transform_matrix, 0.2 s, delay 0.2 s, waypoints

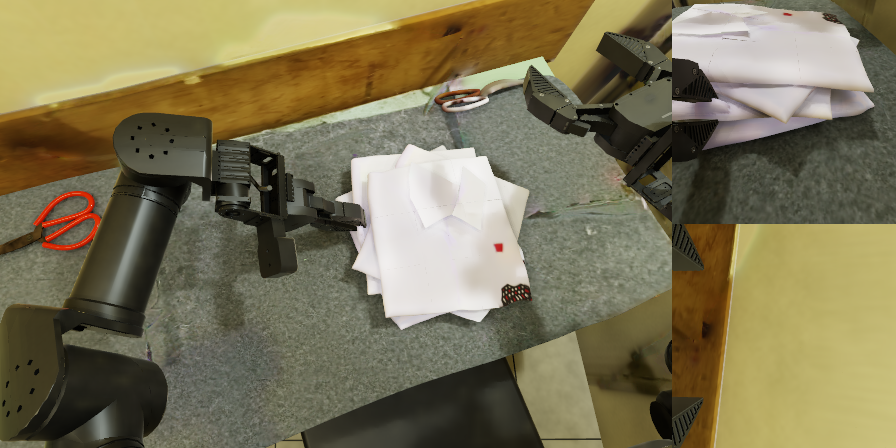R 481 -237 280, 96 13 -25, 14 -99 3, 108. L 405 51 49, -14 -70 -70, 14 69 -71, 16. Camera 204 146 718, 29 -9 -95, -29 -96 0
right matrix: 0.242 0.145 0.959 0.481 0.060 -0.989 0.134 -0.237 0.968 0.026 -0.248 0.280; gripper: 0.108
left matrix: -0.980 0.144 -0.137 0.405 0.199 0.686 -0.700 0.051 -0.006 -0.713 -0.701 0.049; gripper: 0.016

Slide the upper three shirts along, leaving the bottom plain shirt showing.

left matrix: -1.000 0.000 0.002 0.375 -0.001 0.700 -0.714 0.145 -0.001 -0.714 -0.700 0.034; gripper: 0.000
